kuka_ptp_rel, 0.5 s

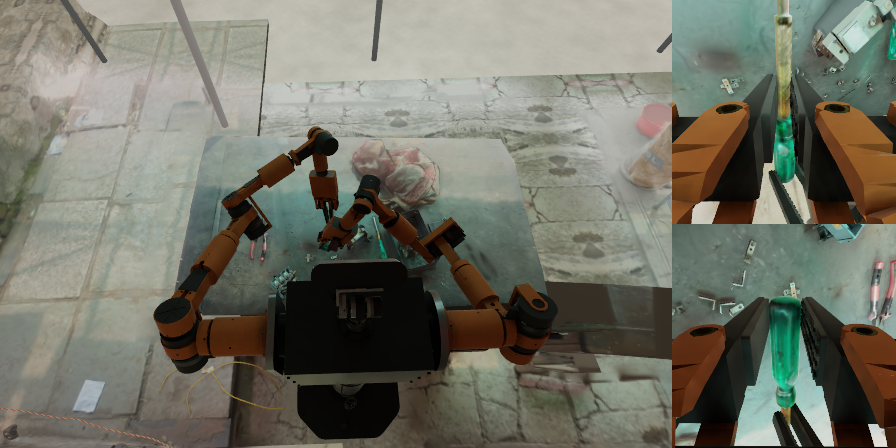R joints 155 -103 -130 -85 51 116 -98, 349 72 171, 7 33 -94, 20 92 34, 21. L joints -152 -102 152 -55 -70 105 -48, 457 57 165, -37 -9 -93, -19 -97 17, 8. Camera -156 39 1322, 46 0 -89, -3 -100 -1

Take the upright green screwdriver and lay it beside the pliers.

R: PTP_REL {A1 -0.05, A2 -0.05, A3 -0.01, A4 -0.14, A5 -0.19, A6 -0.02, A7 -0.29}
R: GRIP(44.9)
L: PTP_REL {A1 -0.02, A2 0.00, A3 0.02, A4 0.03, A5 -0.03, A6 -0.02, A7 0.06}
L: GRIP(0.0)
